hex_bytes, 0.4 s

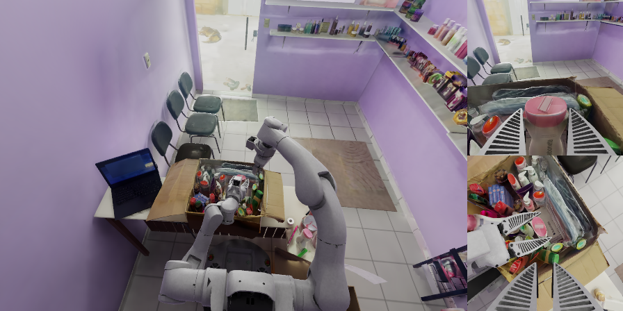R 140 909 652, -10 99 7, 62 0 79, 23. L 66 1055 694, 22 50 84, 97 0 -25, 70. Camera 1324, 2 77 64, 100 -2 0

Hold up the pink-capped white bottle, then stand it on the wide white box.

800800800800800800CCB8268B496580080080075F
